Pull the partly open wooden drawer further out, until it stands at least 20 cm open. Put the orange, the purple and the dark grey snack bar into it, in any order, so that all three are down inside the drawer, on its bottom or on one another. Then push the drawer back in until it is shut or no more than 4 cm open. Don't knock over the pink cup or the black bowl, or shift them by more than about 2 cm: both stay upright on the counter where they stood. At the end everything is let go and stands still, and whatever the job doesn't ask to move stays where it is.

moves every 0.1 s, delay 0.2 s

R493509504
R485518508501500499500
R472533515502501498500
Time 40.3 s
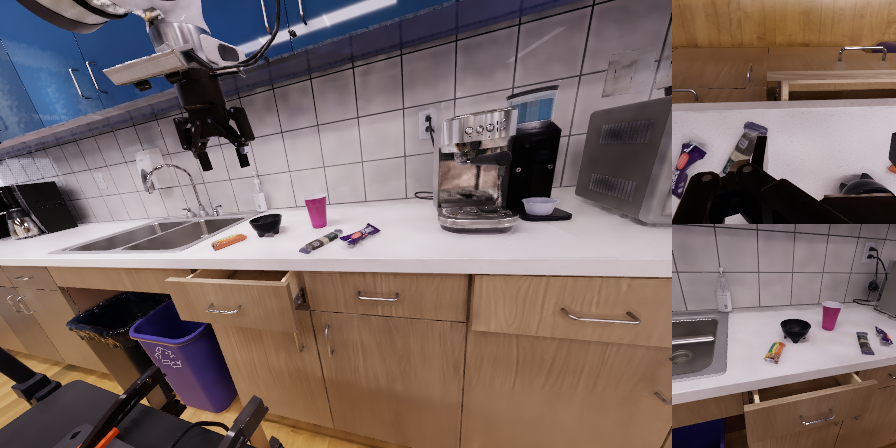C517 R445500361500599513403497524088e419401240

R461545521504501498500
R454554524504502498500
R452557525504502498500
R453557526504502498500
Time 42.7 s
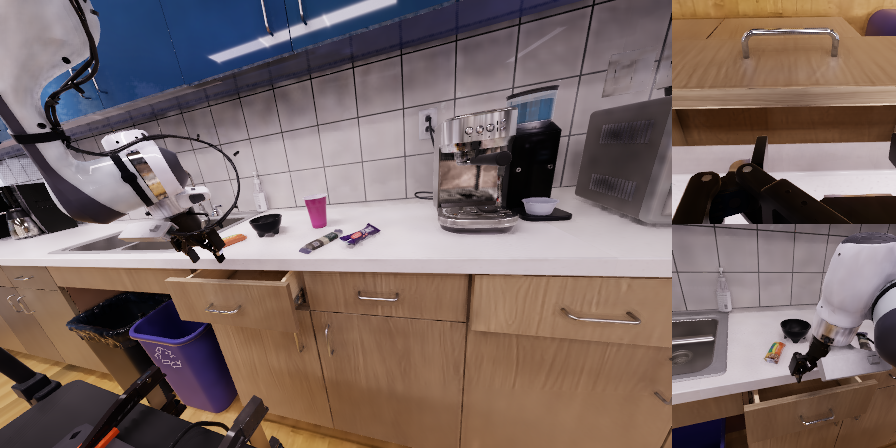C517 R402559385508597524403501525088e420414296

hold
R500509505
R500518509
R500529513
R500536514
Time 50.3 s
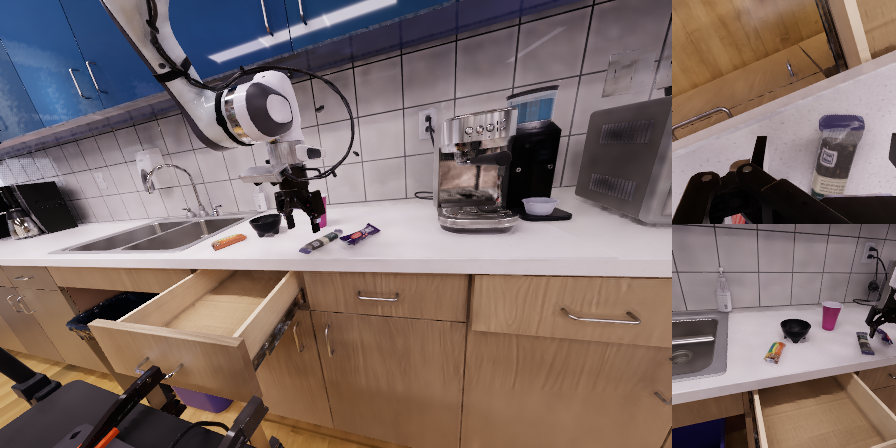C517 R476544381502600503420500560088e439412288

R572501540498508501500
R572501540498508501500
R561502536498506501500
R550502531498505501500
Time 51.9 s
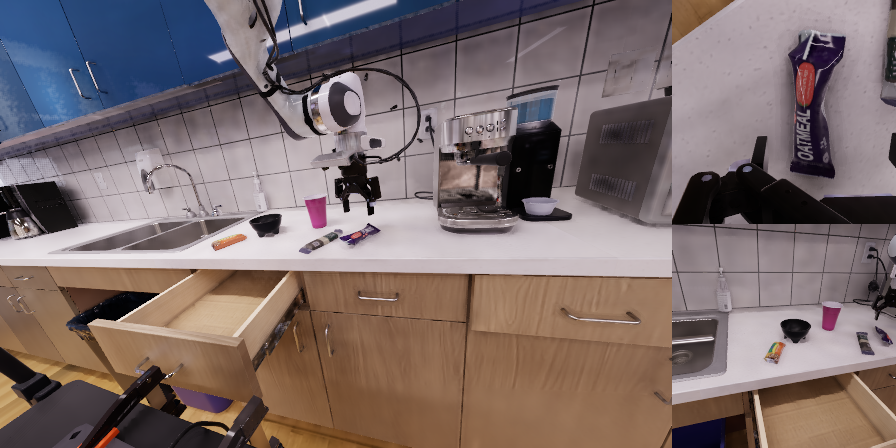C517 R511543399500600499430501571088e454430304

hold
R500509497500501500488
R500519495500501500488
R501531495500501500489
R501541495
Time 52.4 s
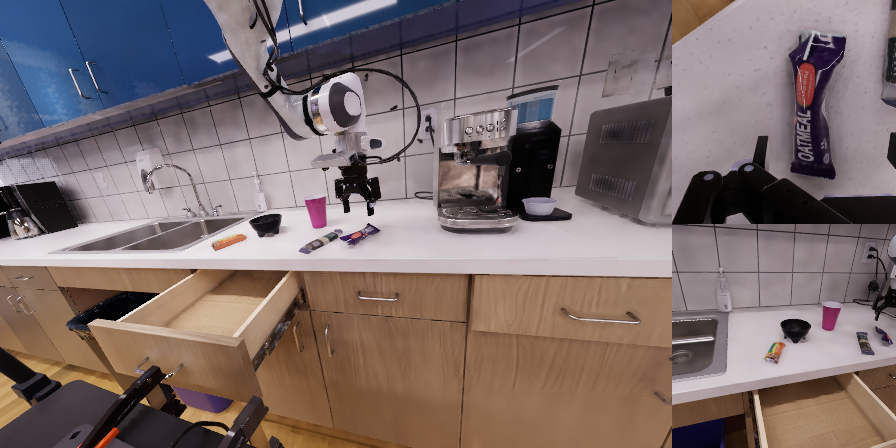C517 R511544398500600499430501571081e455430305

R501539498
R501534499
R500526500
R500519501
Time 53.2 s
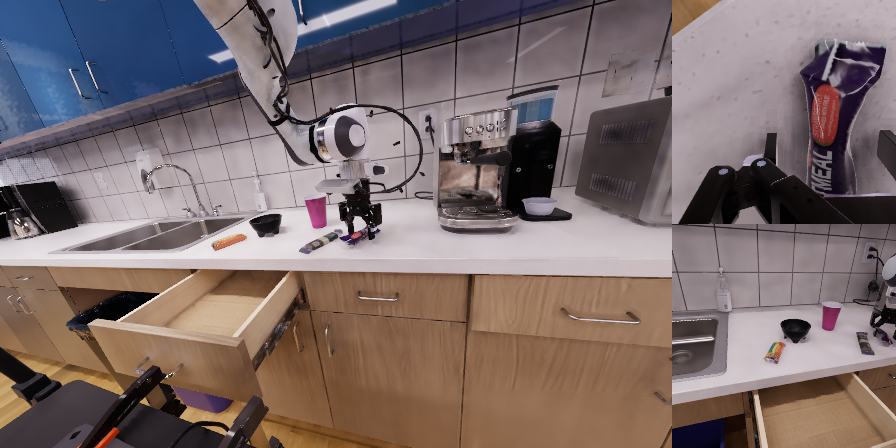C517 R511560397499600497430501572075e457436309

R501503502502501498460
R501502502502500498460
R500503502502500498460
R498503501502500499460
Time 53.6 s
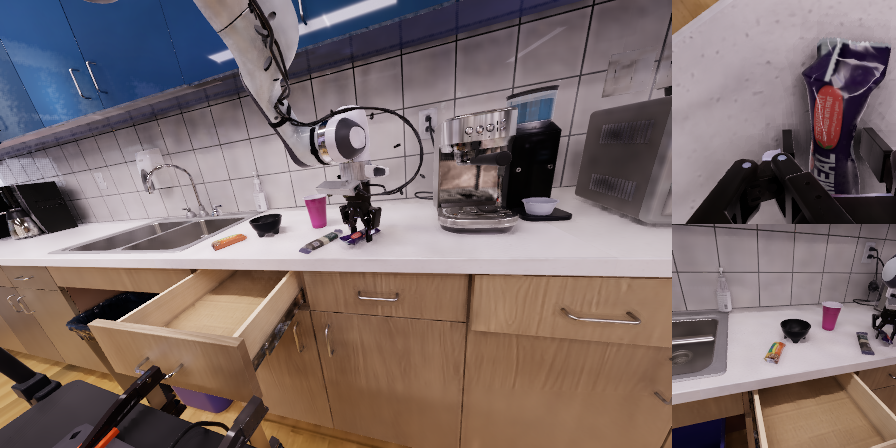C517 R512560396499600497430501572054e457437309

R497496500501500499463
R497487499501500500463
R497474498500500500463
R497460497
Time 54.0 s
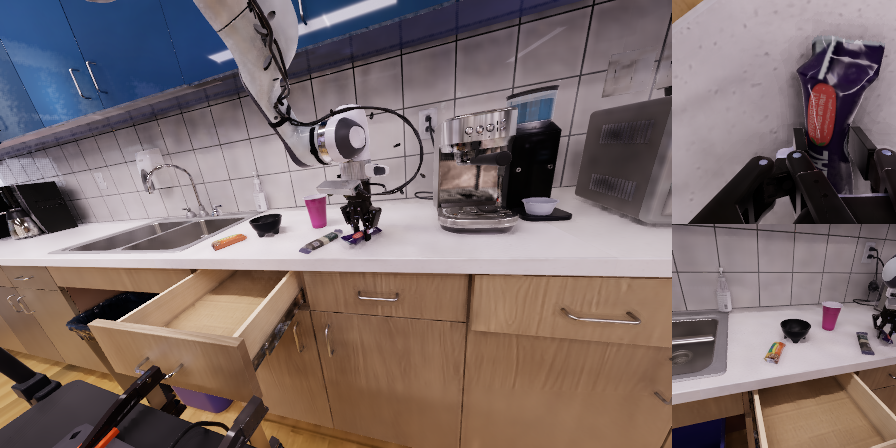C517 R512560398500600499430501572037e457437309

R497454496
R496453493
R495464491
R495476490
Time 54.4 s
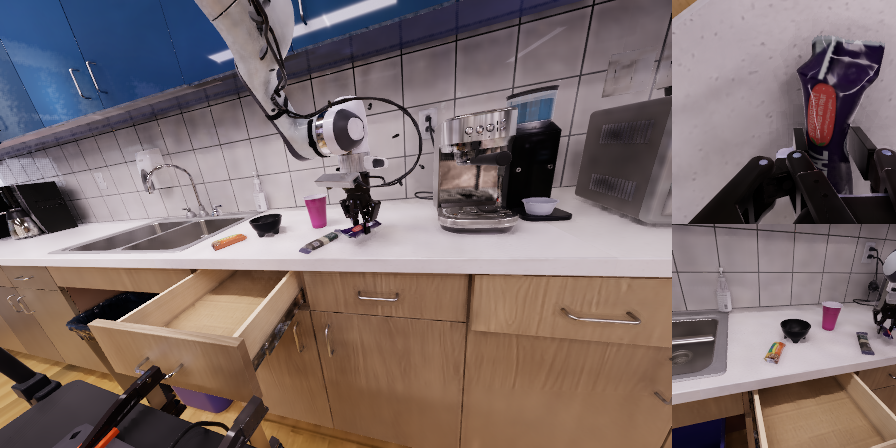C517 R513554399502600501430501572037e456434307

R495486490
R495491490
R496492492
R498492495
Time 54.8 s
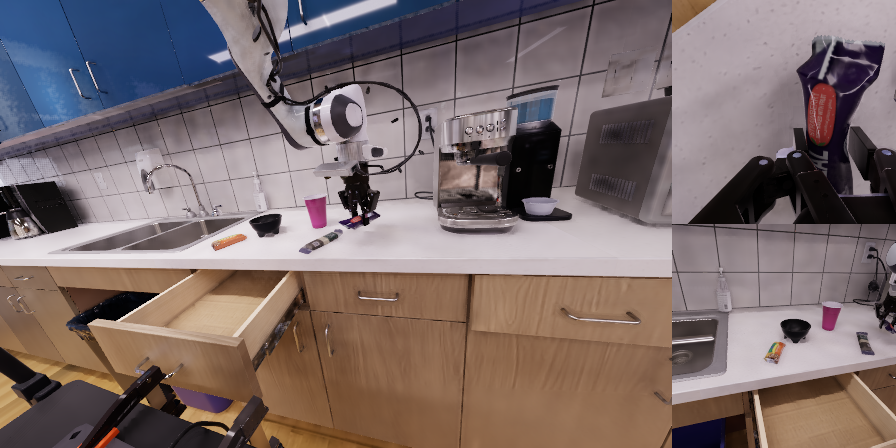C517 R513548399501600501430501572037e455432306

R499494497
R500497499
hold
R501501501
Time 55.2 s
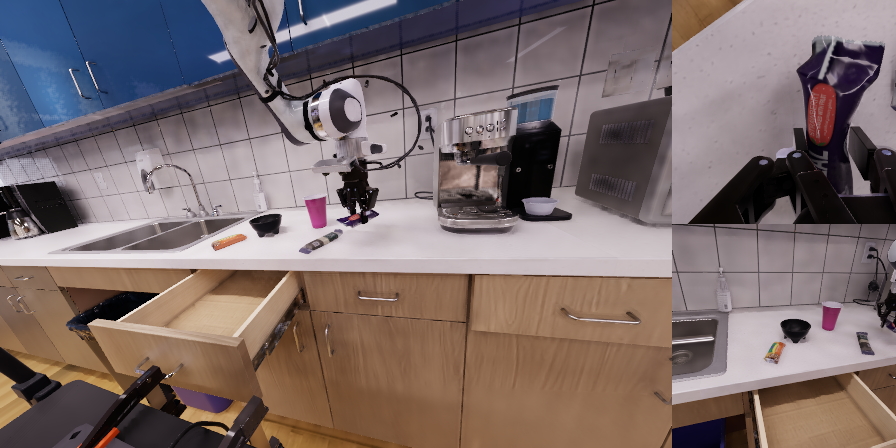C517 R511546397500600499430501572037e454430305

R501502501
R501501501
R501501502
R501501502
R501501502
R501501502
R501501502
R501501502
R488501500
R476501499500498500490
R453501496500496500490
R436499493501494499490
R424496490502494499490
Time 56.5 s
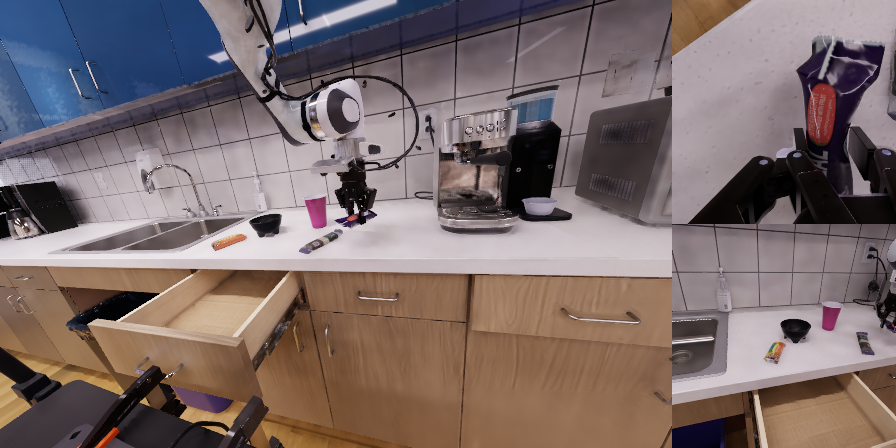C517 R510546397500600498430501571037e454430305

R420494486502493498490
R420493483501493498490
R422493481501493498490
R424493481501493498490
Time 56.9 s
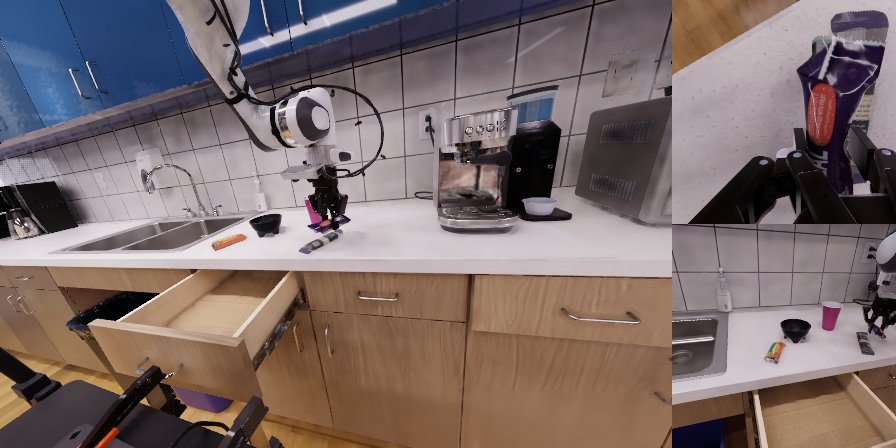C517 R487548397499600498425500566037e446423302

R426494481502493497490
R429494478502492497490
R430495474502492496490
R434495465502492496490
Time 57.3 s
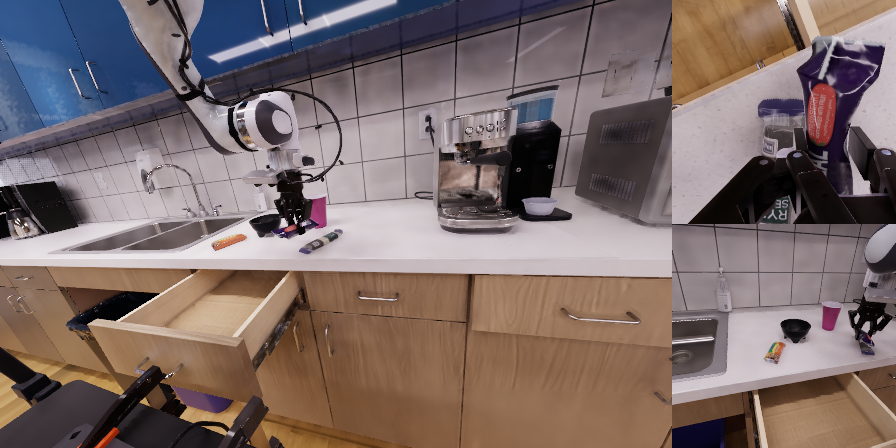C517 R466547394497600498421499561037e439418298

R437494458502492497490
R444494448502492497490
R449493441503492497490
R456500441503492497490
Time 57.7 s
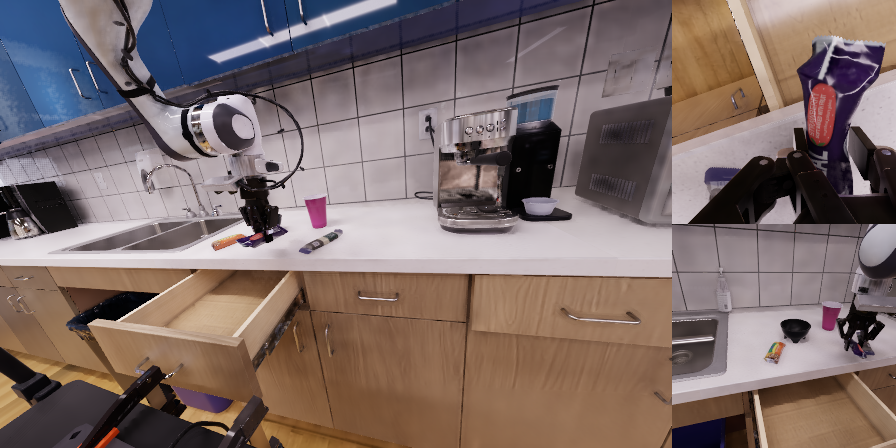C517 R441548385498600497415500553037e431412292

R461507442503491497490
R471525455503491498490
R479540468503490498490
R490555484503490498490
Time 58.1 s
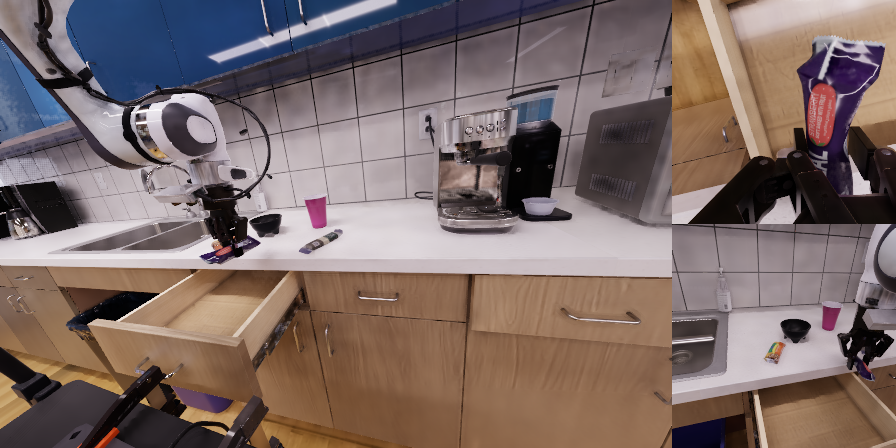C517 R427550369499600497411501546037e426407283

R496566496502489499490
R499573504502490499490
R499577509501490500490
R498577511501493500490
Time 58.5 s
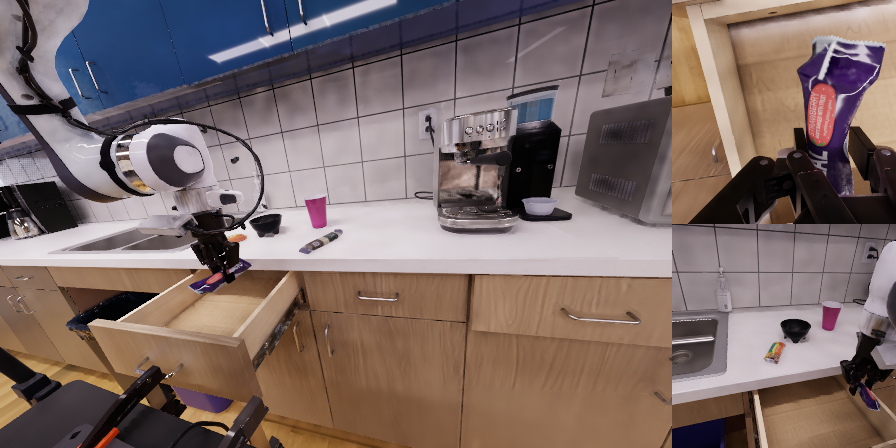C517 R424564361501600498407501537037e426410288

R497576513501495500490
R497564514502497500490
R496553513
R496539513
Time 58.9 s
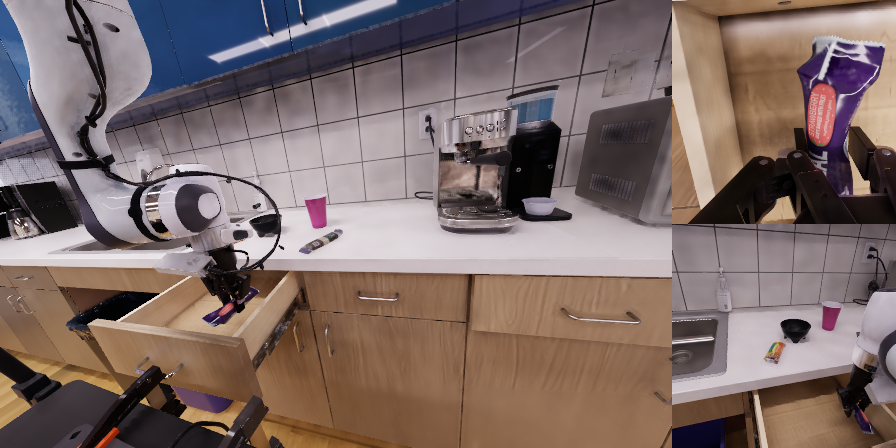C517 R425584360500600498405501532037e428421305

R496529512
R497518512502499499524
R497511510502499499524
R496506509502499499524
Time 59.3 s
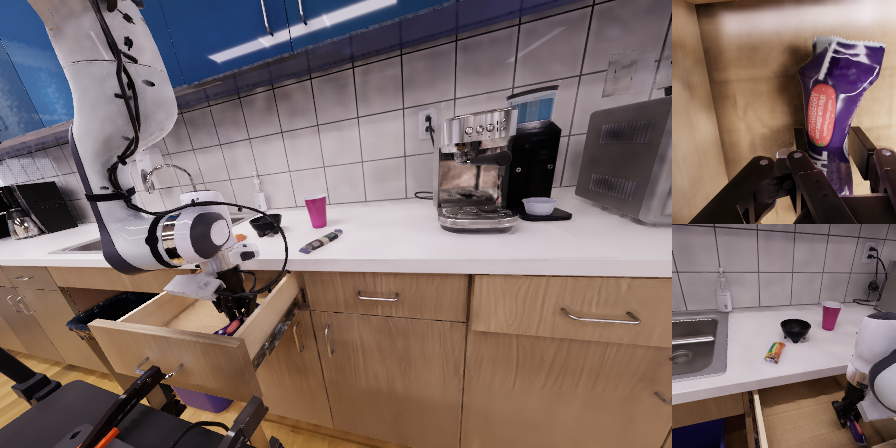C517 R425596361500600498405501532037e428430314

R496504508502499500517
R496503507502499500509
R496503507
R496503506
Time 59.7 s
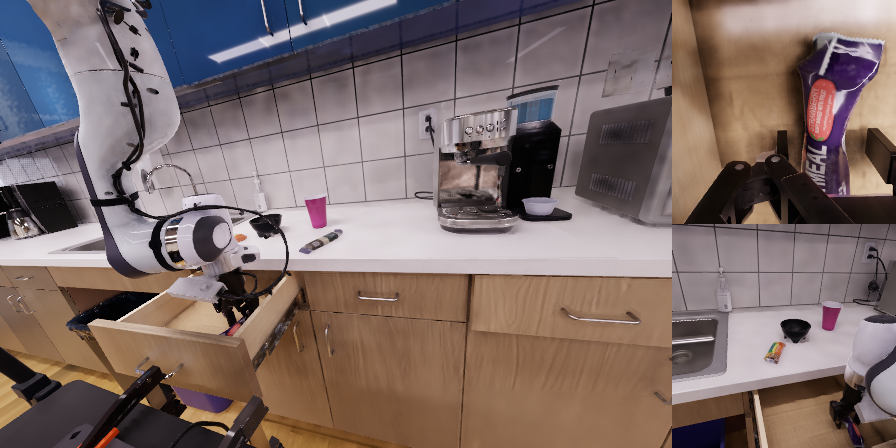C517 R425598362501600498405501532061e427432315

R496503506
R497503505
R498503504
R499502502
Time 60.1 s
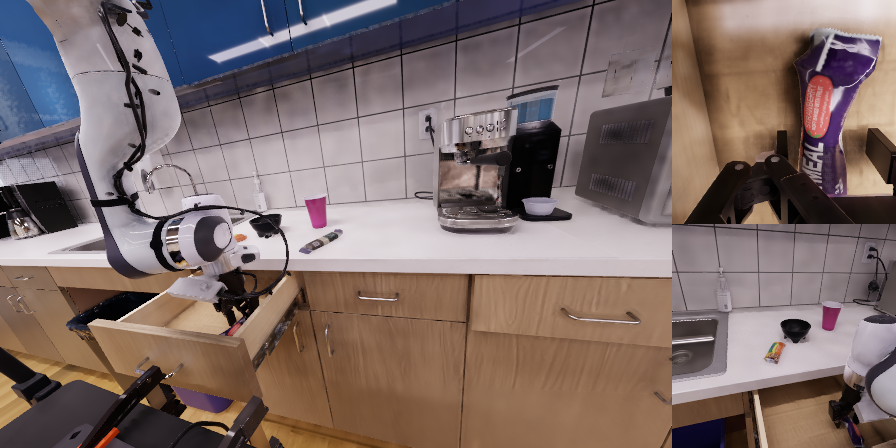C517 R424598363501600499405501531061e427432316

hold
hold
hold
hold
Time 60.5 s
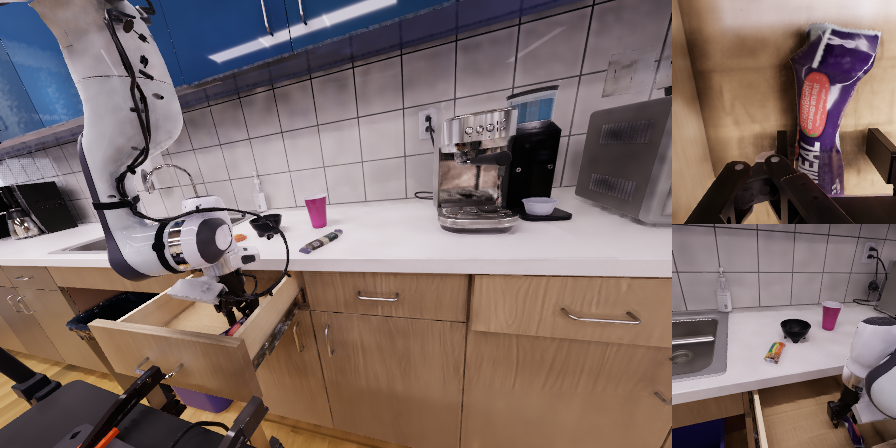C517 R424599364501600499405501531061e427433316

R500486500
R500473500
R500451499
R500431496499502500500
R500417491498505500500
R501409486498509500500
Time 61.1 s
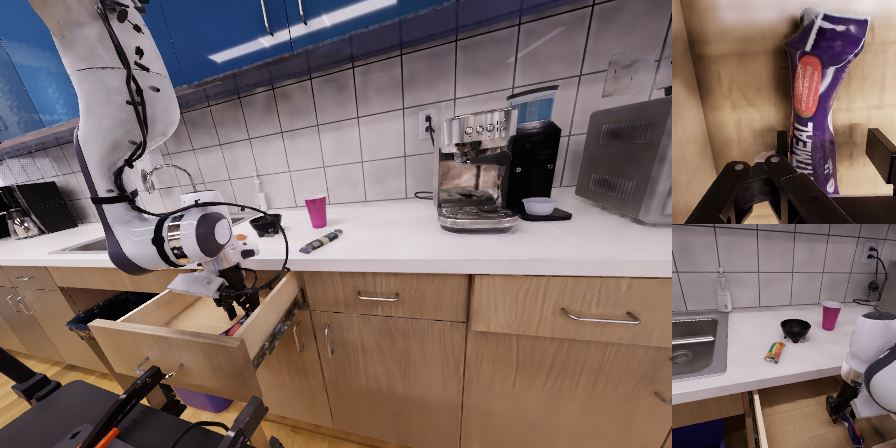C517 R424594367501600501405500531061e427430313

R502407483498511500507
R502409481498512501507
R511418485498512501509
R519426490498513501500
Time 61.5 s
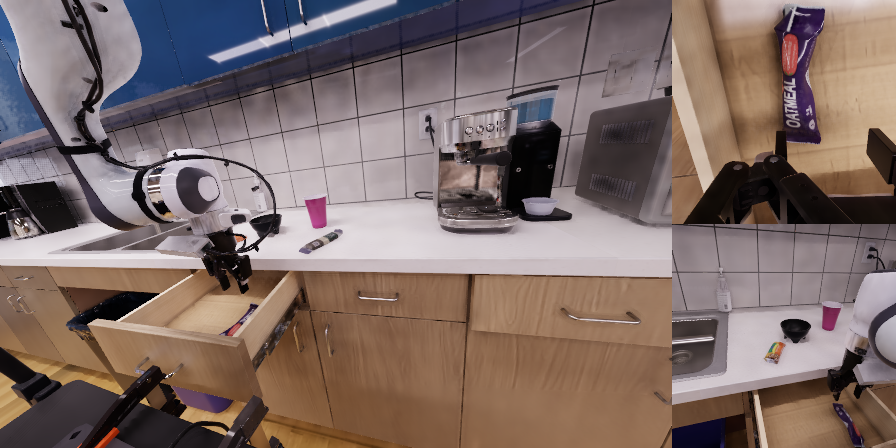C517 R424571369502600502407501538065e427416298

R535445500498512501506
R547461510497512501500
R556477520497511502506
R561487528497511503500
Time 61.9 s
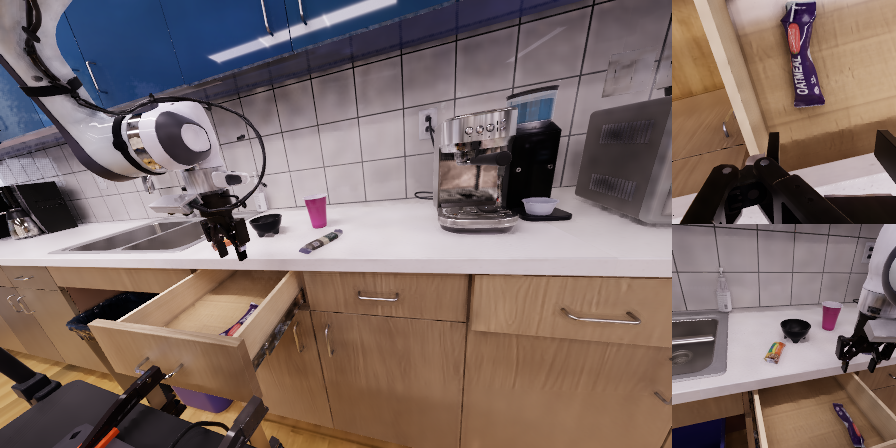C517 R430550370503600502413501549073e426407283

R562493533497509503506
R561497536497508503500
R561499538497507504506
R560500539497507504500
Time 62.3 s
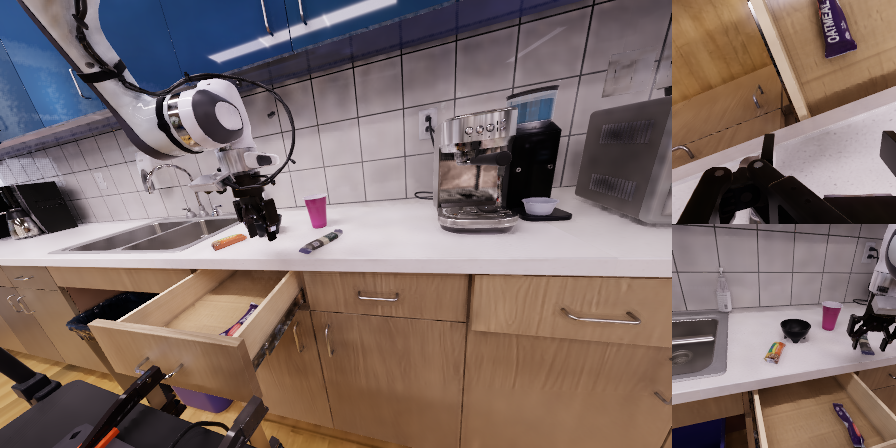C517 R450544378504600502420502560079e430408284

R560499540497506504506
R559499540497506505500
R547499535498505505500
R537500529498503505500
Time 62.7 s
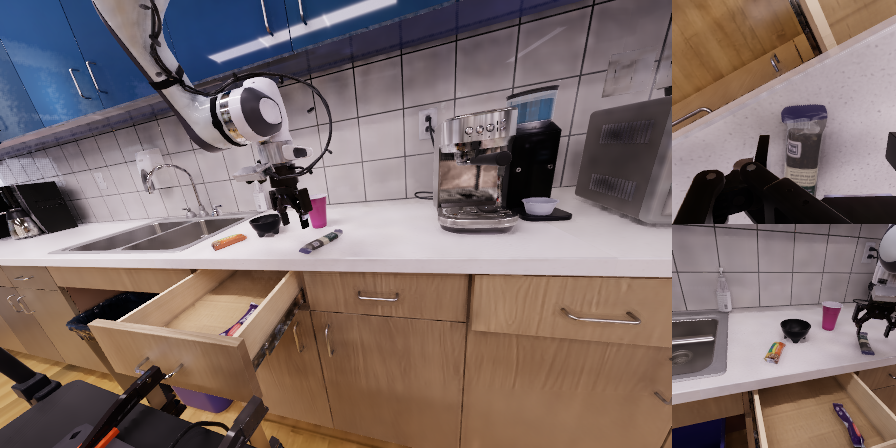C517 R469543389505600501426503567085e436413292

R519501519498501505500
R506501511498499505500
R498501505498498505500
R495500501499497505500
